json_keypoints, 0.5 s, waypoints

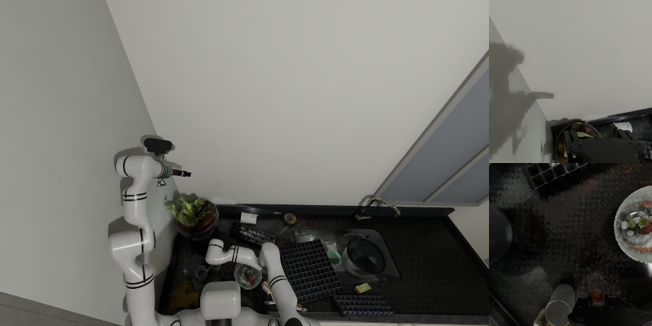R 270 87 119, 4 10 -99, -66 -75 -10, 22. L 523 225 592, 61 -7 -79, -16 -99 -3, 62. Camera -53 -57 1255, 70 1 -72, 2 -100 1
{"right": {"points": [265.0, 75.1, 238.0, 283.6, 102.2, 120.7, 256.3, 71.3, 116.6]}, "left": {"points": [449.1, 233.8, 686.8, 516.3, 184.7, 591.2, 529.0, 265.6, 593.6]}}

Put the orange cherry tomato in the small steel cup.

{"right": {"points": [268.9, 103.4, 238.9, 287.3, 131.9, 122.0, 261.6, 100.8, 117.4]}}
